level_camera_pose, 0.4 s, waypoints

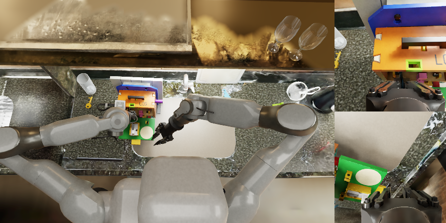R -48 1065 222, -56 78 -29, 42 -4 -91, 28. L -172 1064 371, 1 89 45, 100 1 -5, 6. Camera 1217, 1 94 33, 100 -1 0
R488766306444578471542496409028 L457766343501589545600501495006

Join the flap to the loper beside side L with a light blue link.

L456766342501589545600501496000
